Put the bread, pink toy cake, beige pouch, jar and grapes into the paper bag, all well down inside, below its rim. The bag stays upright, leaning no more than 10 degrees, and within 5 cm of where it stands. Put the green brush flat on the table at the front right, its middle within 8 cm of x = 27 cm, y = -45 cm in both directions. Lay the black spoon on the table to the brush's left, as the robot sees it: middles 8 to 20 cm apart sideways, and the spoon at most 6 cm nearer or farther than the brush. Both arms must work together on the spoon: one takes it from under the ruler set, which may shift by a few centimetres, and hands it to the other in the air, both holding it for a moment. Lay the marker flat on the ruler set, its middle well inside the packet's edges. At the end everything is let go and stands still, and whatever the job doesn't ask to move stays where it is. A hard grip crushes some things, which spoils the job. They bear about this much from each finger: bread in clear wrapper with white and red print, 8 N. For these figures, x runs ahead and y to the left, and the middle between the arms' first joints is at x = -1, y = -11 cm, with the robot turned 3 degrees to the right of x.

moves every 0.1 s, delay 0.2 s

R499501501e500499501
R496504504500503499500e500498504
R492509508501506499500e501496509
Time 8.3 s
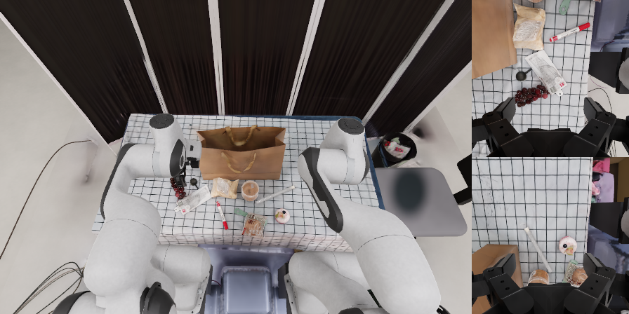C560 R573720352497600501495501400085e569635234 L447722357502600498499498400085e444634241

R486516513502509498500e501493515
R479525517502512498500e501490522
R473533520502515498500e501487529
R467538521502518498500e500485535
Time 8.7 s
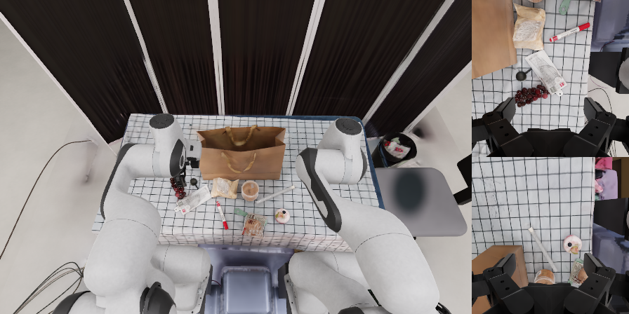C560 R570721356498600504488504401085e570634236 L447722357502600498499498400085e444634241

R462542521502520499500e499485540
R458545520503521500500e498485543
R454548517503522501500e496486546
R451550514503523503500e494487547
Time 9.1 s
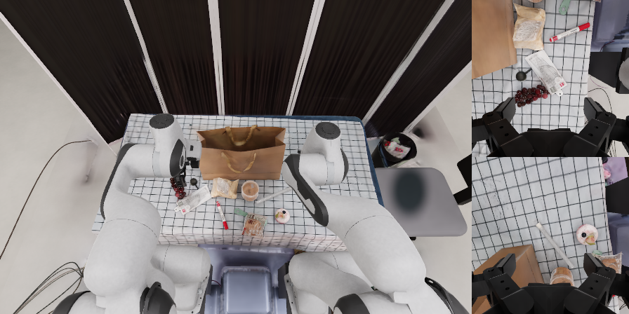C560 R561731363502600509470509405085e570631244 L447722357502600498499498400085e444634241

R449551509503523504500e492489548
R448551505503523505500e491491548
R447550500503523507500e490493547
R448548495503522508500e489495545
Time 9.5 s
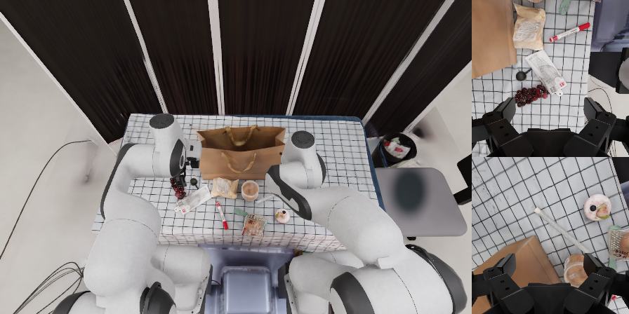C560 R548742367502599514452513413085e569628254 L447722357502600498499498400085e444634241

R450545491502521509500e488497542
R453542487501520509500e487499539
R457538486500518509500e487500536
R463533485500516508500e488501532
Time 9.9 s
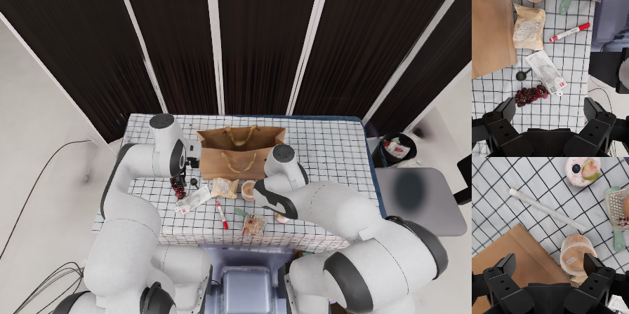C560 R533754366498598519434513426085e566627265 L447722357502600498499498400085e444634241

R469528486499514507500e490501528
R476523487499511506500e491502522
R484517490499508504500e493501517
R491512493499505503500e496501511
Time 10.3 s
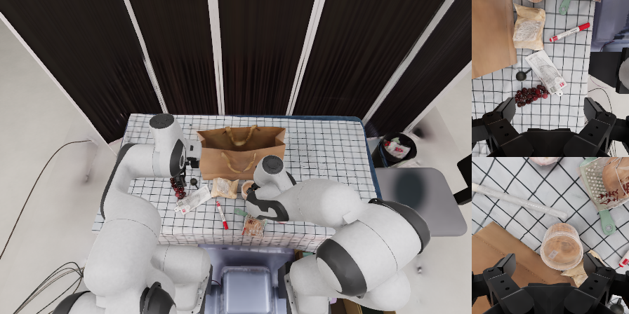C560 R522762363494598521423508437085e564627273 L447722357502600498499498400085e444634241

R496508495499503502500
R498506497
R499506497
R499506496
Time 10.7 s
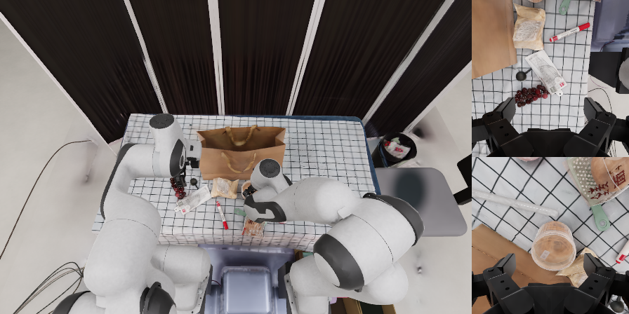C560 R519764362492597521420506440085e563627276 L447722357502600498499498400085e444634241

R499506496
R499506497
R499504498
R500502499
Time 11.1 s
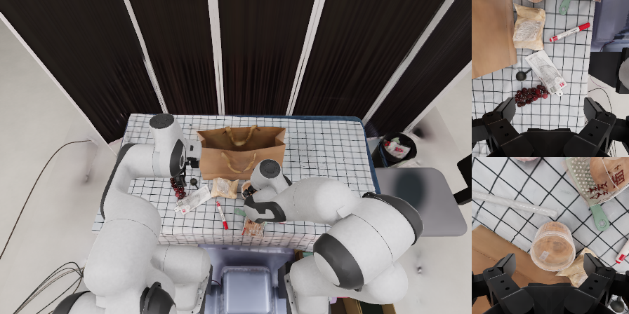C560 R519765361492598521420506441085e562627276 L447722357502600498499498400085e444634241

hold
hold
hold
hold
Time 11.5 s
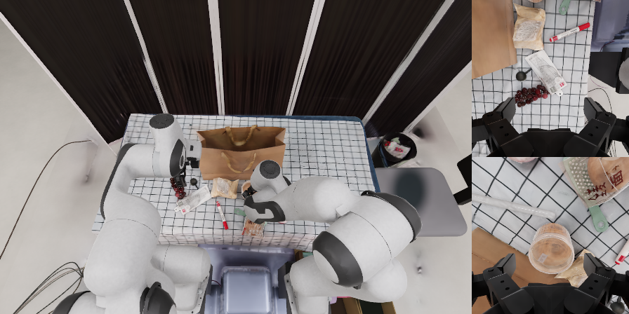C560 R519766361492598520419505441085e562627277 L447722357502600498499498400085e444634242

L497505503497503498500
L494510506494506496500
L489519512490511492500
L485527517486515489500
L484532521483517487500
L485535524481518485500
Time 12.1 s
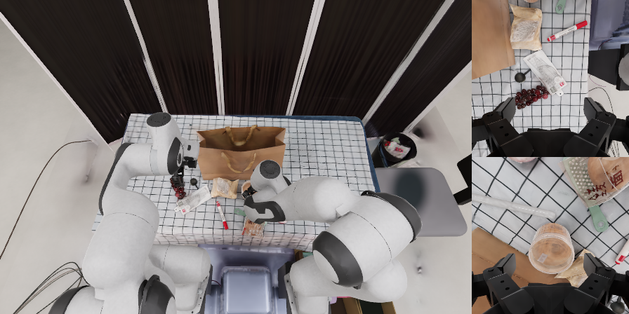C560 R519766361491598520419505441085e562627277 L445724359505600495493495400085e443632246

L486535525480518484500
L486534526481518483500
L486533526482518482500
L486533527482518482500
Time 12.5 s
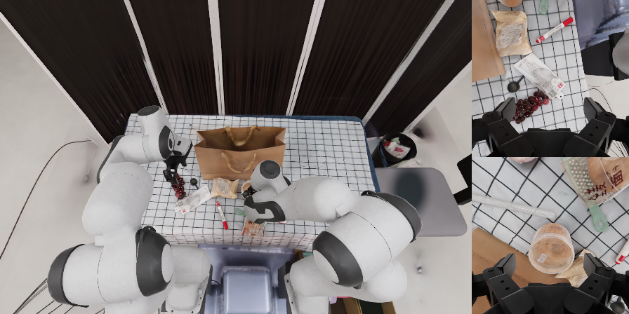C560 R519766361491598520419505441085e562627277 L439734363515596478475482405085e441627266

L485532527483517481500
L485533527484517480500
L484533527484516479500
L482533527485516478500
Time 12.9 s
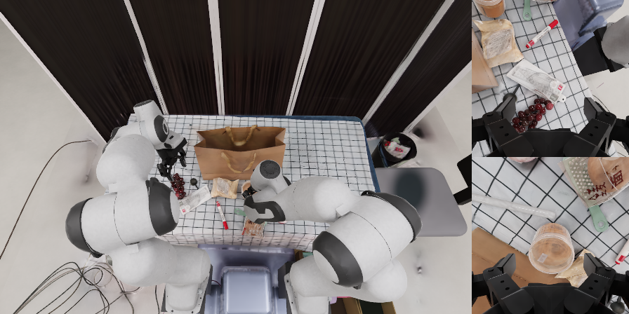C560 R519766361491598520419505441085e562627277 L434744370525587458454473416085e441629294

L481534527486515477500
L480534528486514476500
L480534528487513476500
L481534528487513475500
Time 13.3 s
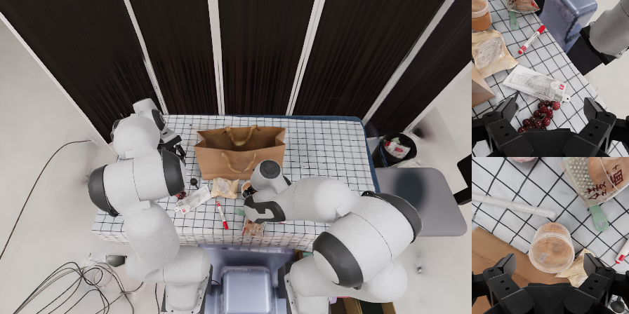C560 R518766361491598520419505441085e562627277 L430751375532577445438473426085e440637315

L482534529488512474500
L484533529488511474500
L488526524491507480500
L489523522493506482500
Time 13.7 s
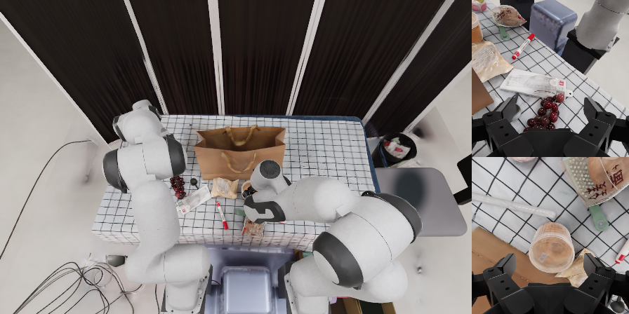C560 R518766361491598520419505441085e562627277 L424761381540559430423481439085e434655336

L491519520494505483500
L492514518494504483500
L492513517495504485500
L494511513497502489500
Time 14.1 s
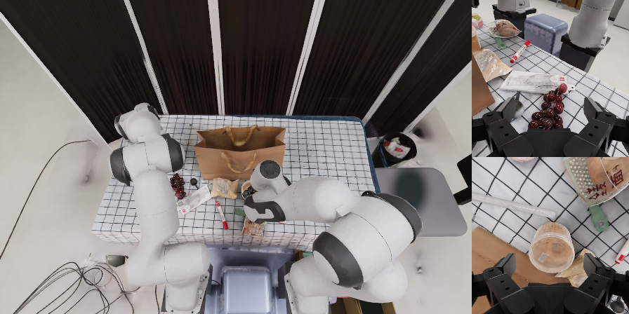C560 R518766361491598520419505441085e562627277 L421767385543549424418487445085e429669345

L495510511497502490500
L497508510497501491500
L497507510497501490500
L497508509497501490500
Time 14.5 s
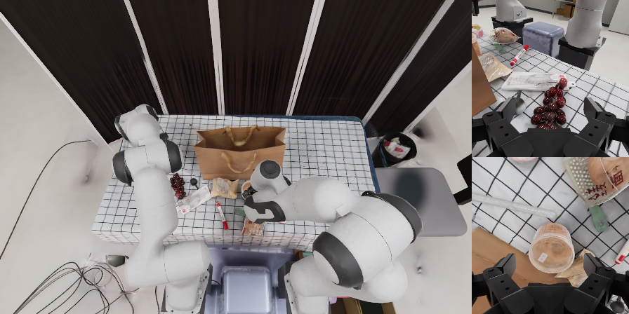C560 R519766361491598520419505441085e562627277 L419770388545542421415492447085e426679349

L496509509497501490500
L496509508498501491500
L498507506499501493500
L499504505499500494500
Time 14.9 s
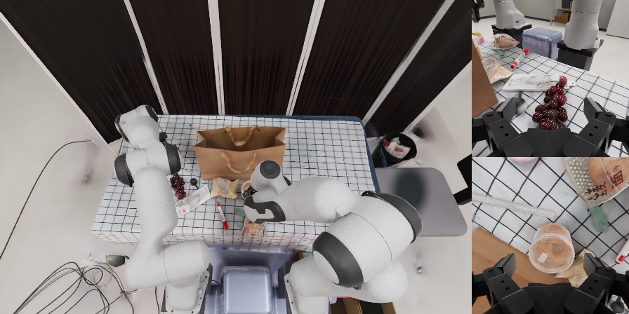C560 R519766361491598520419505441085e562627277 L418772390546538420414496449085e423687351

L501501503499500495500
L501499503499500496500
L501499502499499496500
L501501502500499497500
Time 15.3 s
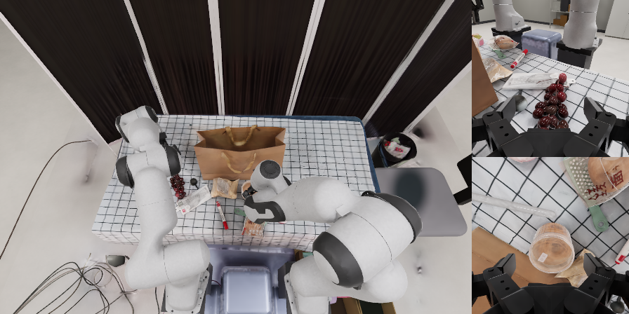C560 R519766361491598520419505441085e562627277 L417773391546536419414498450085e422692352

hold
hold
hold
hold
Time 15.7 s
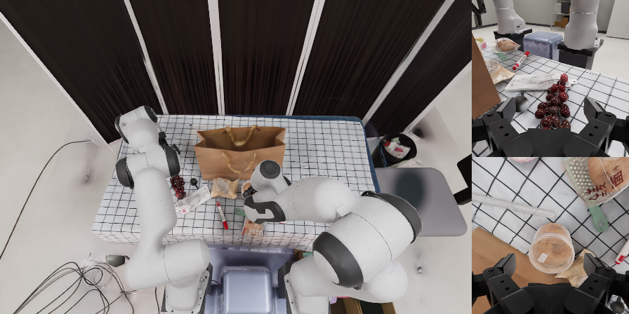C560 R519766361491598520419505441085e562627277 L417773391548534419414500449085e421694352

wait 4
L502508494
L503517489500499501500
L504528483500498501500
L506534481
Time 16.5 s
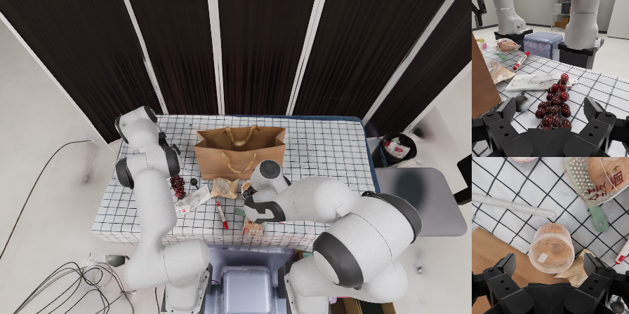C560 R519766361492598520419505441085e562627277 L417774391548534419414501449085e421694352

L506530482
L506526484
L506522487
L506519490
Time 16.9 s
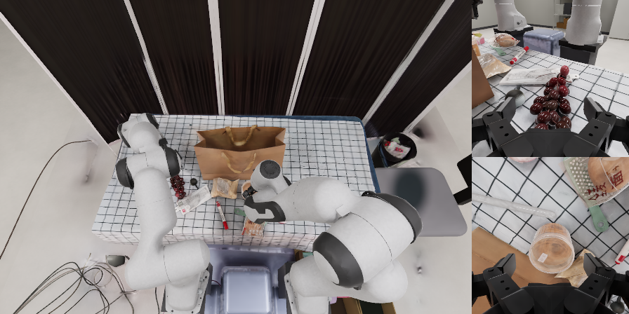C560 R519766361492598520419505441085e562627277 L418782387550533420415500447085e421694352

L505515492501500501500
L505513493
L504513494
L504514494
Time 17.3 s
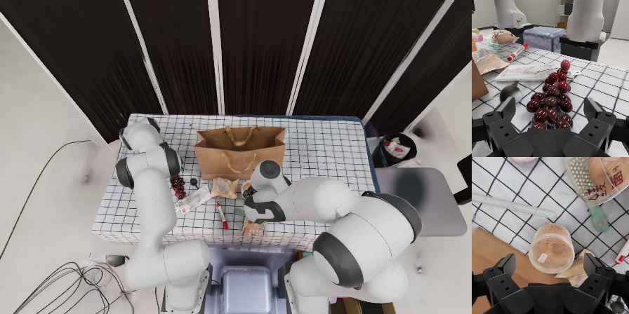C560 R519766361492598520419505441085e562627277 L420786385550532420415500447085e421694352

L504515494
L504516493
L504514494
L503511495
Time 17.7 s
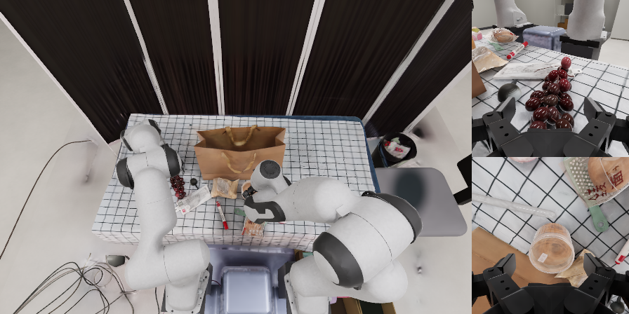C560 R519766361492598520419505441085e562627277 L420788384550532420415500447085e421695352

L502509496
L502507497
L502505497
L501502497
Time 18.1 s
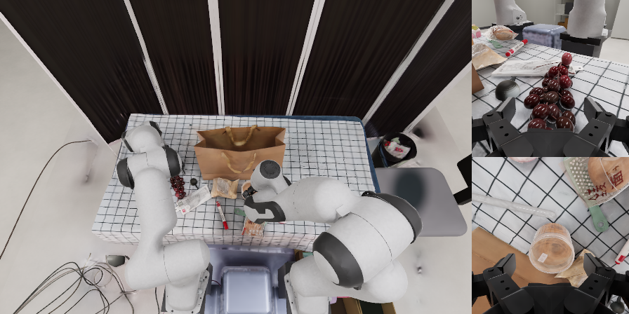C560 R519766361492598520419505441085e562627277 L421790383550533420415500447085e421695353

L500499498
L499497499
L498496499
L498496500
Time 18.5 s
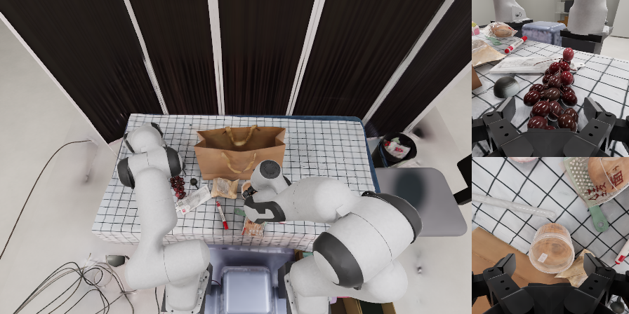C560 R519766361492598520419505441085e562627277 L422792382550533420415500447085e422695353

L498498500
L499499499
hold
hold
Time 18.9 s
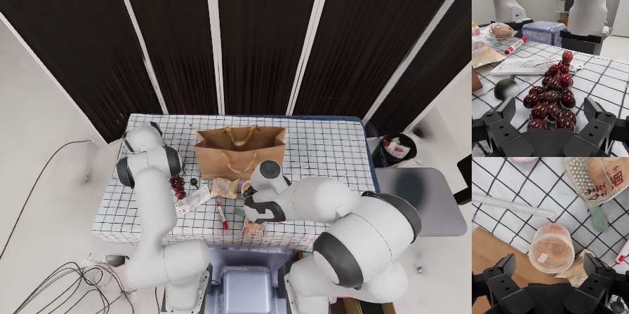C560 R519766361492598520419505441085e562627277 L421791382550534420415500447085e422693352

hold
hold
hold
hold
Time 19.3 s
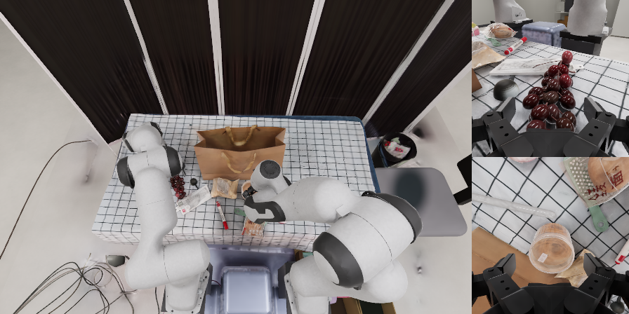C560 R519766361492598520419505441085e562627277 L421791382550534420415500447085e422693352

L499501501500500500460
L499501501500500500460
L499501501500500500460
L499501501500500500460
L500501501500500500460
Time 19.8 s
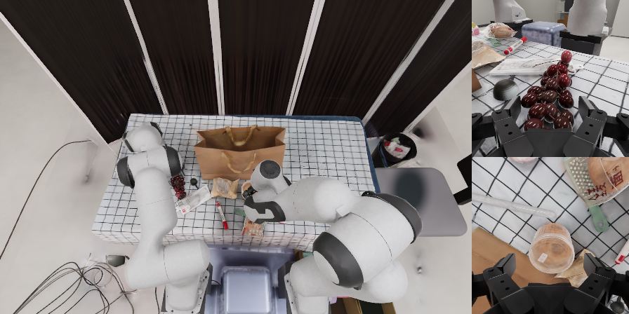C560 R519766361492598520419505441085e562627277 L421791382550534420415500447070e422693352

L500501501500500500460
L500501501500500500460
hold
hold
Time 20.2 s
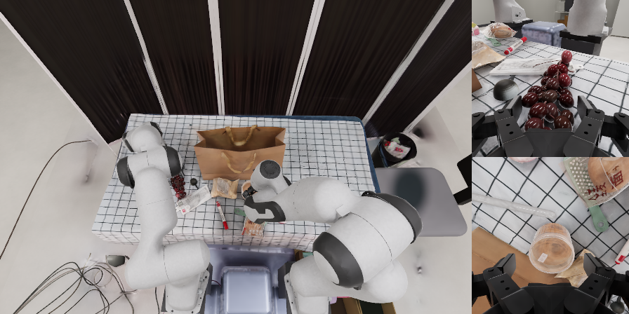C560 R519766361492598520419505441085e562627277 L421791382550534420415500447069e422692352

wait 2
L500487501
L500473501
L503449502504501501490
L506428501507501502490
L512412500513503504490
L511428495510503503490
L514429491514504505490
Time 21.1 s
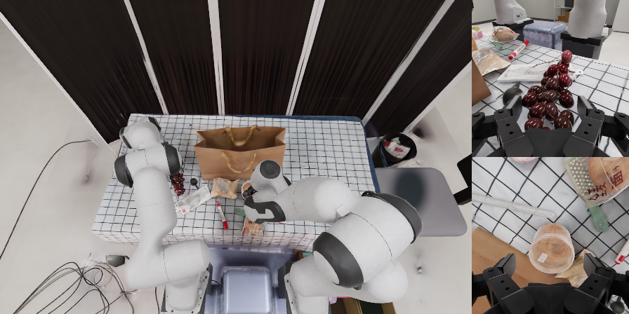C560 R519766361492598520419505441085e562627277 L421781385549539422415502447069e423685350

L517432489516505505490
L519428488519505506490
L520421489521506507490
L520417489522507508490
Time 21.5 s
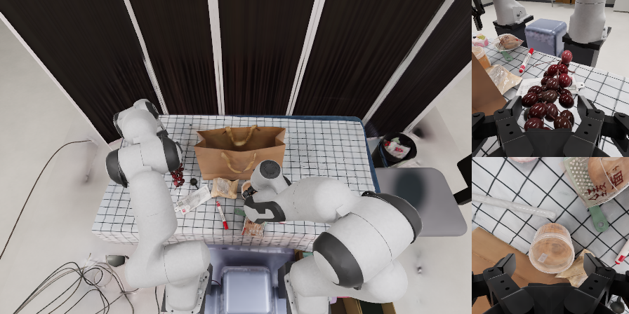C560 R519766361492598520419505441085e562627277 L425758389544554429413507451069e429662340

L520417488522508509490
L520419488522508509490
L520422489522508510490
L520424490521508510490
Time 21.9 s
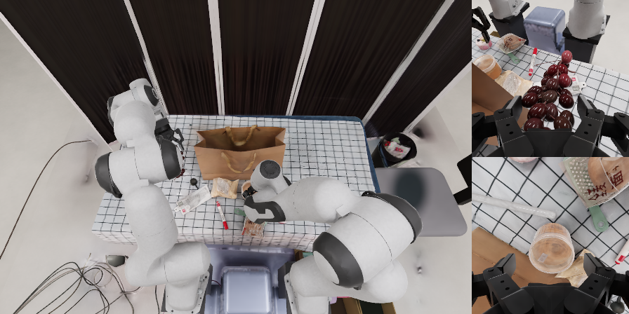C560 R519766361492598520419505441085e562627277 L430733391535572440409511459069e435644324

L524428493522509511490
L529432496522509513490
L539443501522509514490
L548453504522508515490
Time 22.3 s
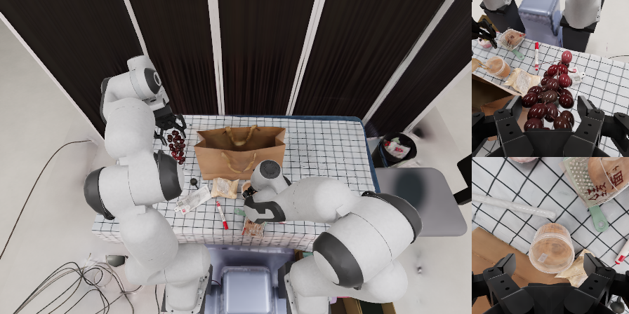C560 R519766361492598520419505441085e562627277 L437709392524587457405512472069e441633306

L551471505519507514490
L549485504516505512490
L545495504513504511490
L530501502509502509490
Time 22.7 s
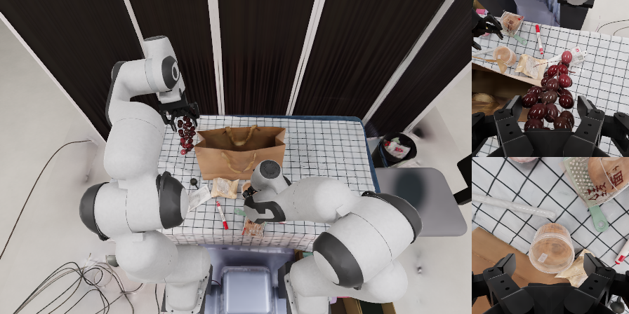C560 R519766361492598520419505441085e562627277 L450696396512596474402507483069e445629294

L529503503509501509490
L531503505510501509490
L537502506511502509490
L532501503509501508490
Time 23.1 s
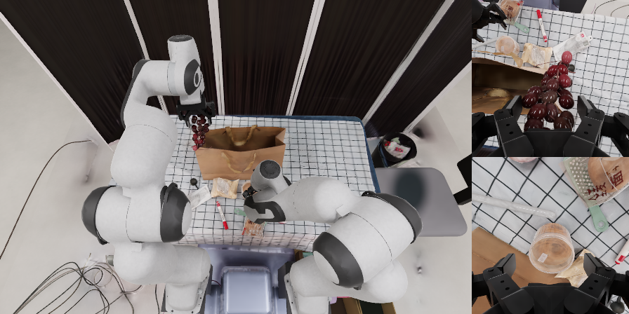C560 R519766361492598520419505441085e562627277 L464695400503599486400501490068e448628290

L534500503509501509490
L533500504509501509490
L532500505510501509490
L530500505509501508490
